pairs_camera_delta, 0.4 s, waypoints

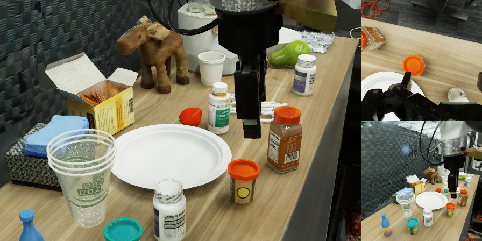R 100 -1 713, 14 84 52, -19 54 -82, 84. Camera 504, 0 -88 -47

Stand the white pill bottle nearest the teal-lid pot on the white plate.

position x=-117 y=+64 z=-5 rotation rx=-4.3 ry=-7.3 rz=+5.7
